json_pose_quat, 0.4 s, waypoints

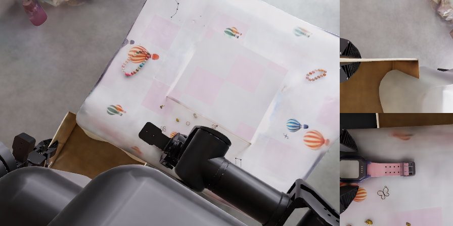R 194 46 8, 1 21 -98, 100 -8 -1, 56. L 29 407 -61, 57 0 -82, 0 -100 0, 3. Camera 150 25 981, 15 8 -99, 46 -89 0
{"right": {"position": [0.194, 0.046, 0.008], "rotation": [0.075, -0.732, -0.673, -0.077], "gripper": 0.056}, "left": {"position": [0.029, 0.407, -0.061], "rotation": [0.001, -0.954, 0.000, -0.298], "gripper": 0.003}}

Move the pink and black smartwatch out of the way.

{"right": {"position": [0.194, 0.045, 0.011], "rotation": [0.073, -0.732, -0.673, -0.075], "gripper": 0.044}, "left": {"rotation": [0.002, -0.954, -0.001, -0.299], "gripper": 0.000}}
